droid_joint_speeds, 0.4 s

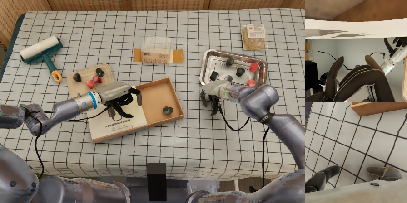R joints 23 -110 72 -88 -145 -53 14, 361 -172 14, -48 16 -86, 84 36 -41, 46, tips -4 88 126, -16 124 141, -25 79 102, -36 79 79, -53 78 71. L joints -41 -82 -3 -81 104 45 -31, 313 93 87, -46 -85 -26, 88 -48 0, 42, tips 37 87 121, 61 121 134, 54 77 86, 61 79 67, 72 81 52. Camera -3 -1 860, 41 4 -91, 7 -100 -2

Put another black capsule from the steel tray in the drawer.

[0.00, -0.17, -0.02, -0.36, -0.66, -0.44, 0.53, 0.58, 0.001, 0.004, -0.005, 0.000, 0.008, 0.001, 0.000, 0.000, 0.000, 0.000, 0.000, 0.000, 0.000, 0.000, 0.000, -0.04, -0.07, -0.09, -0.07, -0.14, -0.11, 0.16, 0.57, 0.000, 0.000, 0.000, 0.000, 0.000, 0.000, 0.000, 0.000, 0.000, 0.000, 0.000, 0.000, 0.000, 0.000, 0.000]
